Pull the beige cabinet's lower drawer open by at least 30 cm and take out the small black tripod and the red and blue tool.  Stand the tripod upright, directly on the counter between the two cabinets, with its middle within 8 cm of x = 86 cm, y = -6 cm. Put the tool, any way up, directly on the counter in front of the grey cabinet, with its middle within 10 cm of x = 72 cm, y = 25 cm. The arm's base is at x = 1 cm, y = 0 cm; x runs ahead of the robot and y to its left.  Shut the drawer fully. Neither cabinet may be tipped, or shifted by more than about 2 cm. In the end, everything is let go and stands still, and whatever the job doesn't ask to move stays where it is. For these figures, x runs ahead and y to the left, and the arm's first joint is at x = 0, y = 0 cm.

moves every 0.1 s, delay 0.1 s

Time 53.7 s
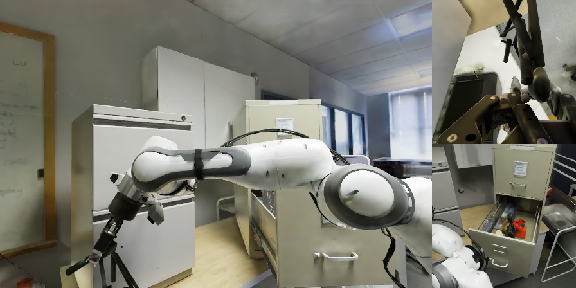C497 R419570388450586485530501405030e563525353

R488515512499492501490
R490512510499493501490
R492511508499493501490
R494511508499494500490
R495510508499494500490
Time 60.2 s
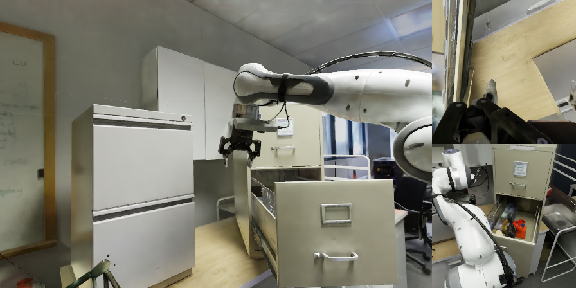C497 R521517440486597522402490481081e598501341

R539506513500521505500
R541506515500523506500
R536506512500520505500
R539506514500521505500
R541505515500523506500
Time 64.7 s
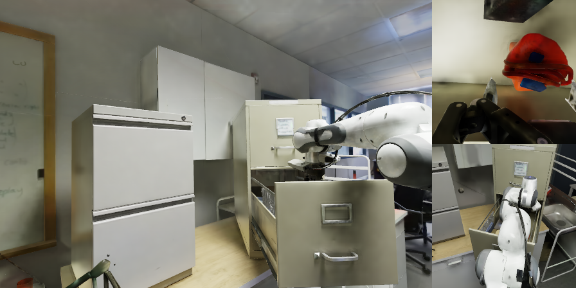C497 R608559483502599511490490599081e612506357

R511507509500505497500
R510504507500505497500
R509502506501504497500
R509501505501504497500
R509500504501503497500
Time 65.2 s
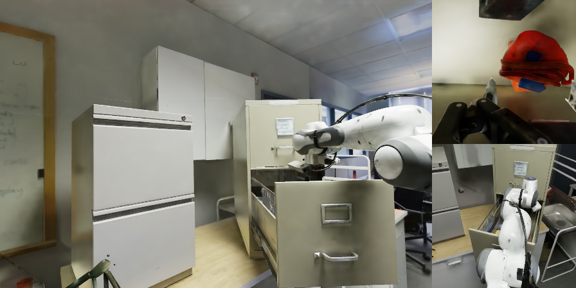C497 R608560484502599510492490599081e612507358

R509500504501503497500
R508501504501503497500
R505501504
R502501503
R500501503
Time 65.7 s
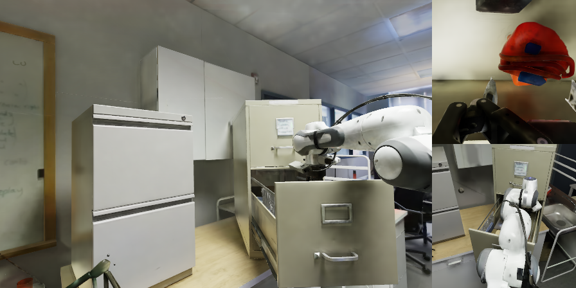C497 R611560485505599510495490599081e612507359

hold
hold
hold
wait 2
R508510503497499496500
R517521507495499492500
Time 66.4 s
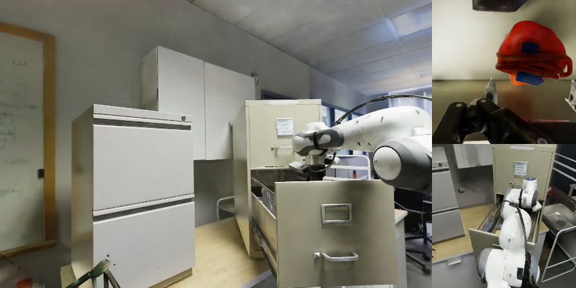C497 R611561486506599511495490599081e612508360

R522530510493499489500
R522533510492499489500
R517527508493499491500
R510522504495499495500
R504516500497499497500
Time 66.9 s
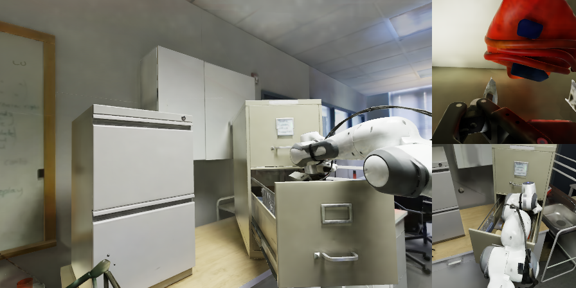C497 R618572490517598505493496600081e611512366

R503513497498499498500
R502512496
R501509496
R499509496
R498509495
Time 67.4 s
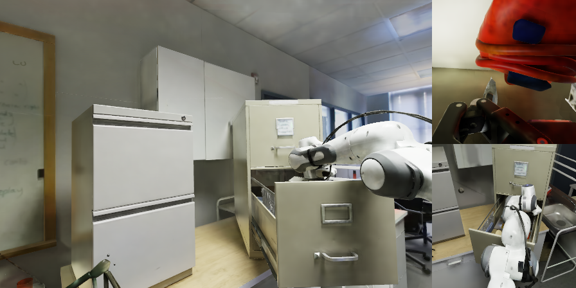C497 R618576490519598504493498600081e611513368

R497510495
R496511495
R496511494
R497508494
R499505494
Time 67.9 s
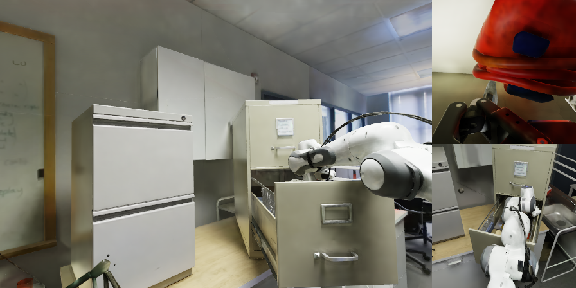C497 R617578490519598504492498600081e611513368

R500503495
R500502495
R500502495499500500460
R500502495499500500460
R500502495499500500460
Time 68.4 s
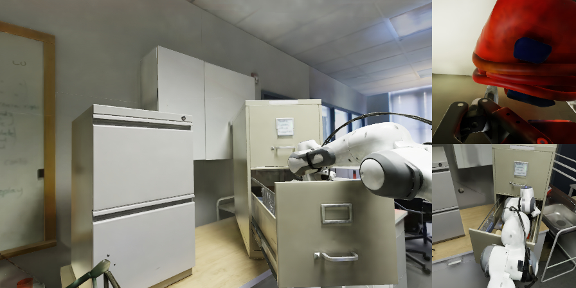C497 R617579490519598503492498600069e611513368

R500501495500500500460
R499500496500500500460
R499500496500500500460
R499500496500500500460
R499500496499500500460
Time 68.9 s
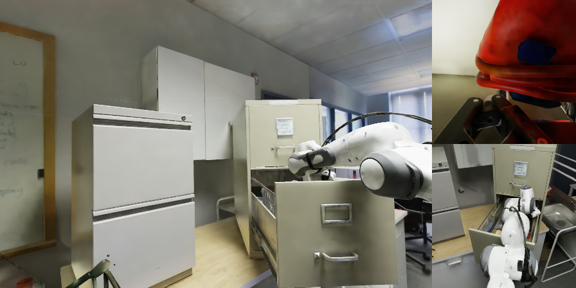C497 R617579490519598504492498600057e610513367

R499500497
R499500497
R499500497
R499500497
R499500497
R499500498
R500500498
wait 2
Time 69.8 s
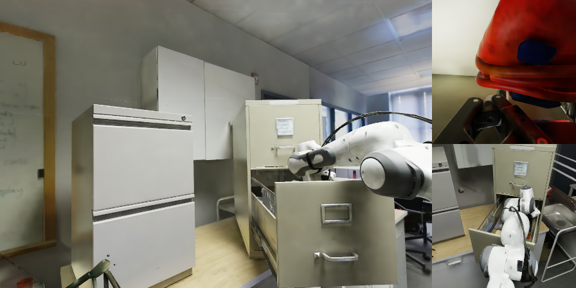C497 R617579489519598503492498600057e610512367

hold
R500486499
R500472499
R495454498502500501490
R491437502507499501490
R485423502511499501490
R480415498514499501490
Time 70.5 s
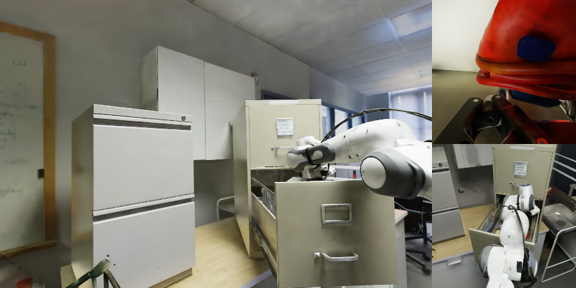C497 R615570486519598502493500600058e610511364

R477413492515499501490
R477414488515500501490
R478417483514500501490
R479421480514500500490
R480424476514500500490
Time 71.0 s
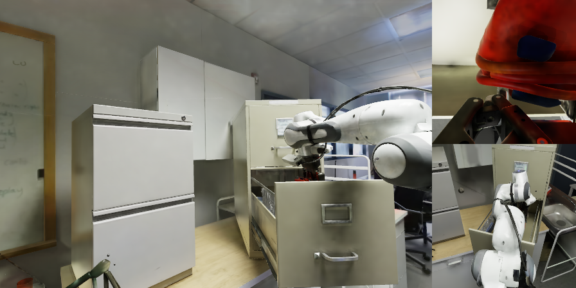C497 R606544479518597514492487599057e609504354

R480426473513501500490
R480428471513501501490
R480427470513501501490
R481427471514500501490
R481427471514500501490
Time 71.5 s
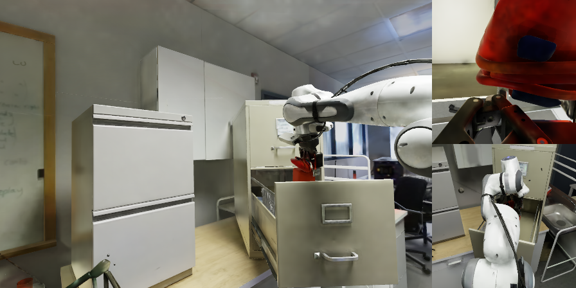C497 R598522466518595524492477597057e610499342

R487445482512500500490
R493462493509500500490
R498477504507501500490
R500485511506501500490
R500487514506501500490
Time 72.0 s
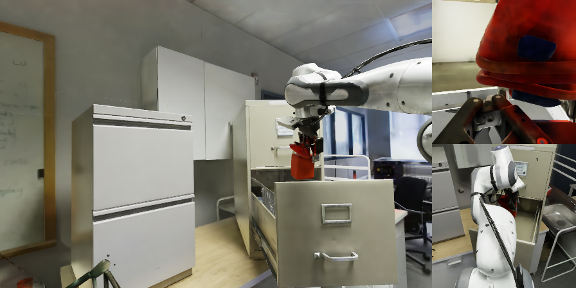C497 R595511458519594528492473596057e611497335

R500485514506500501490
R498485513506500501490
R498487511505500501490
R499490508503500501490
R500495506
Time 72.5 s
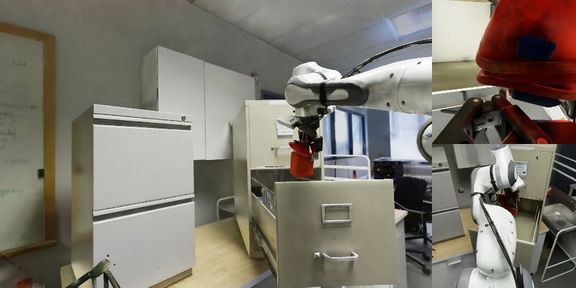C497 R594508461518593533492468594057e611497335

R500499505
R500501503
R499502502
hold
hold
